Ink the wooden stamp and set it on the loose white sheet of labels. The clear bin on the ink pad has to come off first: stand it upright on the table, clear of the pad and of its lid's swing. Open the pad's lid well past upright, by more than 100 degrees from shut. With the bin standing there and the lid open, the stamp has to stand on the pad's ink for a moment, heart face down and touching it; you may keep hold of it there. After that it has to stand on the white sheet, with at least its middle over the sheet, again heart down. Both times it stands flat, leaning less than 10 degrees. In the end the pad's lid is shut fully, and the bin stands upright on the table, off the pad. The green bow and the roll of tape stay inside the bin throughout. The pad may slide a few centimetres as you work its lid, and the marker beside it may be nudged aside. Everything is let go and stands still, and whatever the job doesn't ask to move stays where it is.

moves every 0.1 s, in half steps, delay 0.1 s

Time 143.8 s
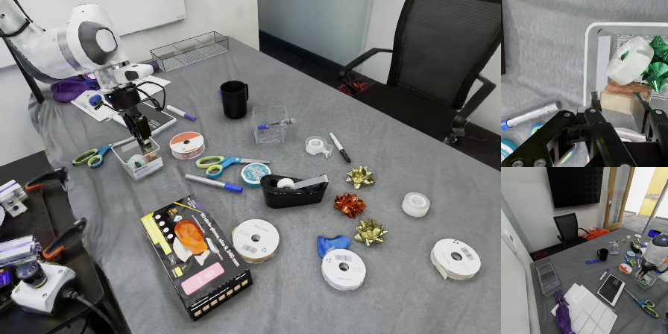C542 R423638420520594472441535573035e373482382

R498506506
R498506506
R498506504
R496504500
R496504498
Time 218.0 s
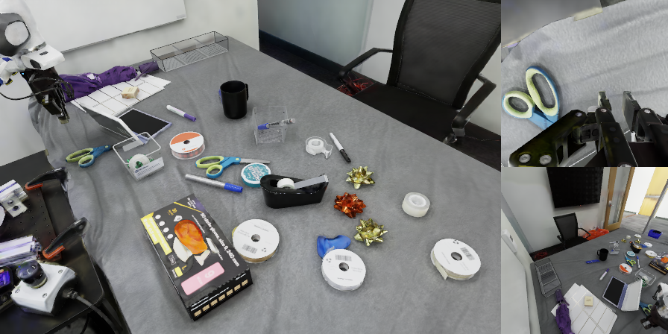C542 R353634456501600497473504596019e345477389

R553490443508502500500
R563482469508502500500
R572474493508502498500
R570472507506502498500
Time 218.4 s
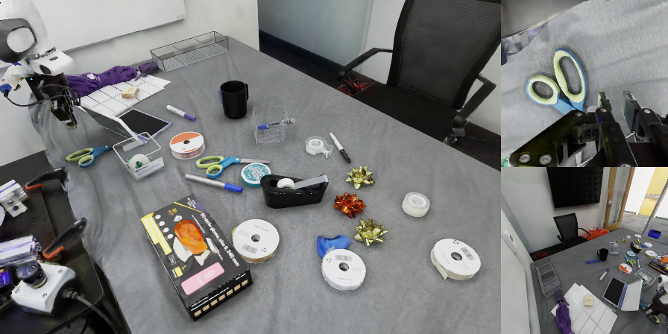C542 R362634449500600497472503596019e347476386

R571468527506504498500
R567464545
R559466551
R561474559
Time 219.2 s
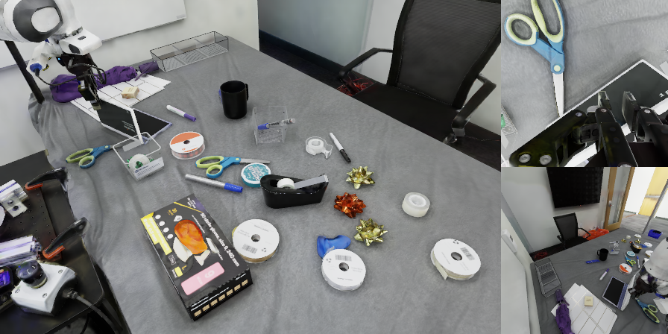C542 R379626463500600501472499596019e351477388

R574528576
R559526557
R555540555
R553550555
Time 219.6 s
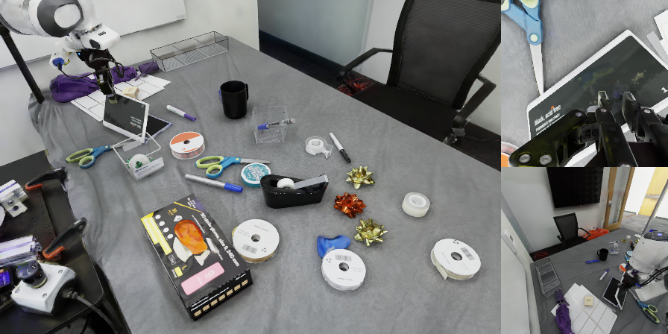C542 R387629473500600501472499596019e354482396

R555558559
R547550547
R539556541
R533556533
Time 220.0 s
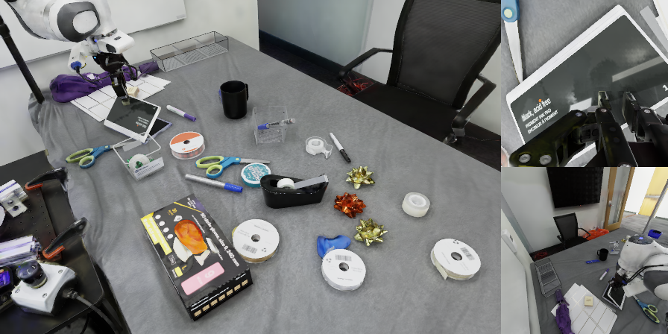C542 R393635480500600500472500596019e358488405

R529554529
R526544525
R522540518
R520534514
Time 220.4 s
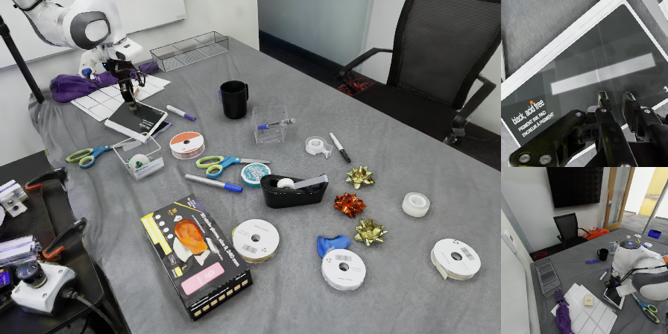C542 R395642483499600498472501596019e361494411

R518530510
R516524508
R516522506
R516522504
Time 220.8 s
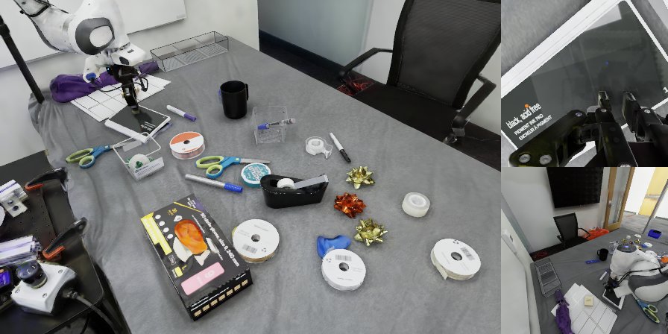C542 R395647484499600498472502596019e362497414

R516522504
R516522504
R514518504
R514512504
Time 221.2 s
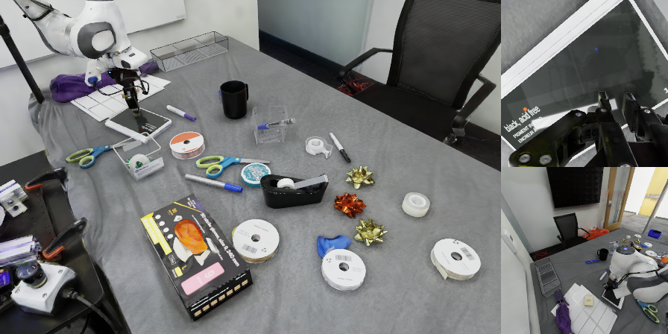C542 R396649484499600498472502596019e362498415

R514506504
R514504502
R514504502
R512504500
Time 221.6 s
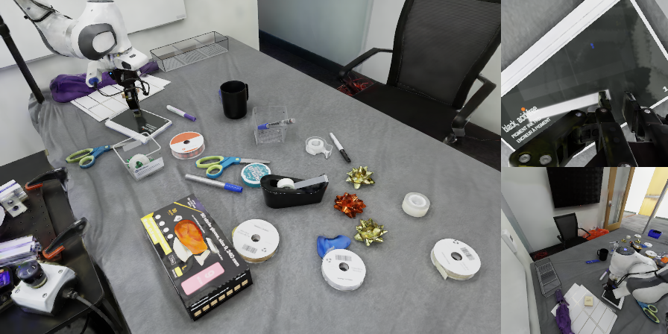C542 R396650485499600499472501596019e363499416

R508504498
R504504496
R502504496
R500504496
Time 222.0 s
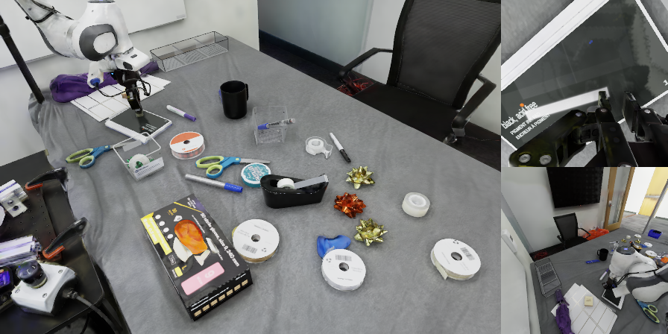C542 R397650485500600500473500596019e363499415

R500504496
R500470496
R502434496
R504414496500500500520
R504398492498500500520
R502394484496500502532
R500398478496498502523
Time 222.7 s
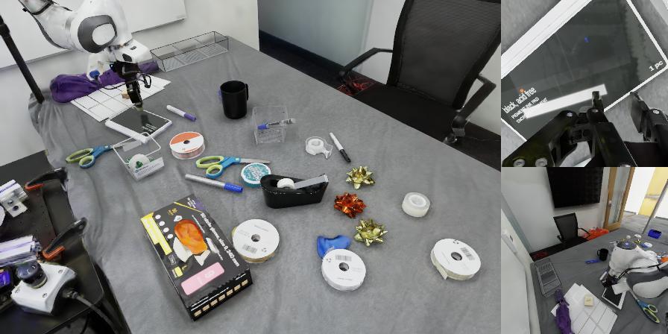C542 R399641488500600502474498596041e362495412

R500402476494498500530
R501406472494498500521
R501408472494498500528
R501408472494496500520
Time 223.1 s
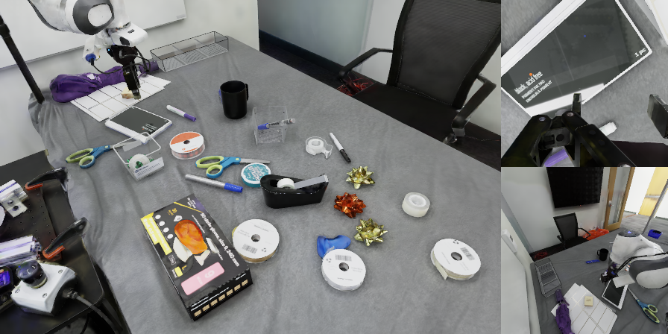C542 R400631488500600502474498597071e361490407

R499428470494496498512
R497448470494496498500
R497468470494496498500
R495478472494496498500
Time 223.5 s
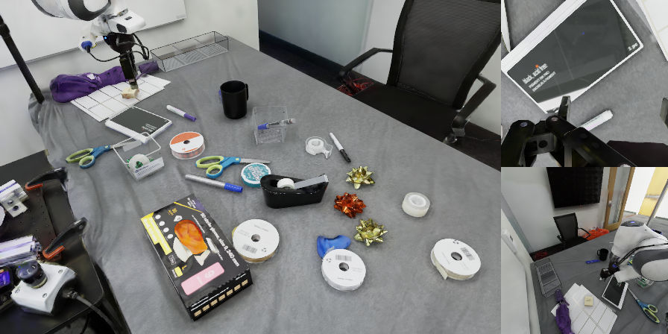C542 R401624488499600503474497597087e359487403

R497480474494496498500
R496480476494496498500
R496478480
R496482486
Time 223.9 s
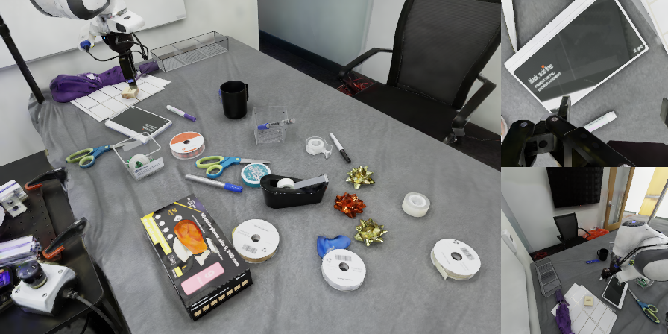C542 R401623486500600501473499596087e359486402

R496488492
R496496498
hold
R498506504
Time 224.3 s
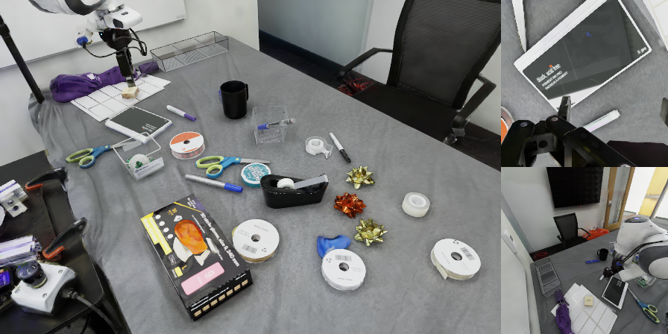C542 R400621484500600500472500596087e358484399

R500506504
R502504504
R504504504
R504504504
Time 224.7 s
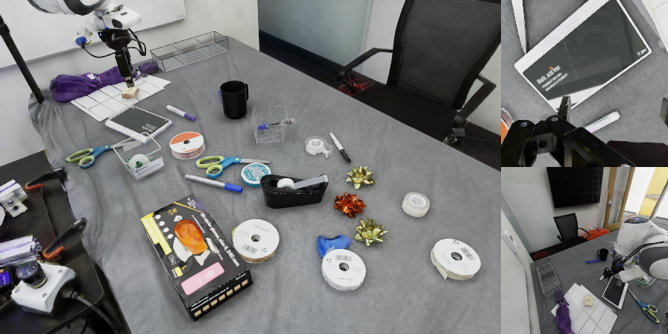C542 R400621484500600500472500596087e358484399

R502504504
R502504504
R502504504
R502504504
R502504506
R502502506
R502500506
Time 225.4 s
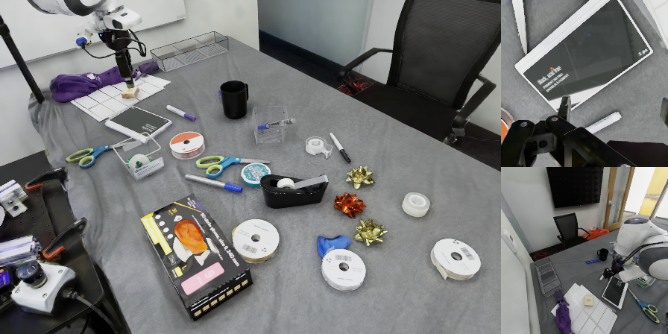C542 R400621484500600499473501596087e358485400

R504500506
R502500506
R502500504
hold
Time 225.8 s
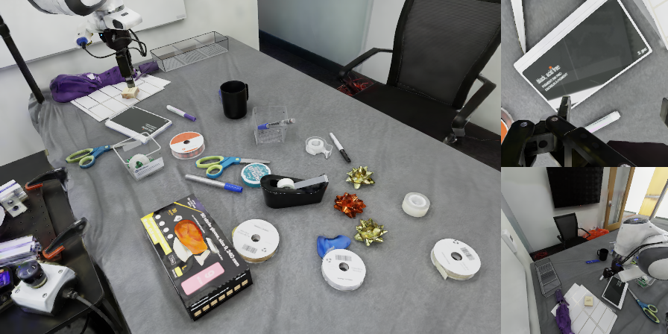C542 R400621484500600500473500596087e358485400

hold
hold
hold
hold
